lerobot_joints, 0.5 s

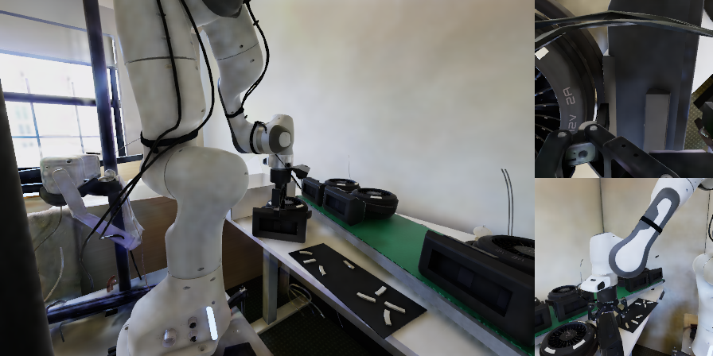R joints 27 -12 4 -156 2 143 -105, 340 201 100, -1 0 -100, -70 -71 1, 85. Camera -75 -438 381, 48 85 -20, 87 -49 1
{"j1.pos": 26.5, "j2.pos": -12.2, "j3.pos": 4.3, "j4.pos": -155.5, "j5.pos": 2.0, "j6.pos": 143.2, "j7.pos": -105.3, "grip.pos": 96}

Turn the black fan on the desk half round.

{"j1.pos": 26.4, "j2.pos": -9.2, "j3.pos": 4.4, "j4.pos": -155.4, "j5.pos": 1.8, "j6.pos": 146.7, "j7.pos": -105.3, "grip.pos": 96}
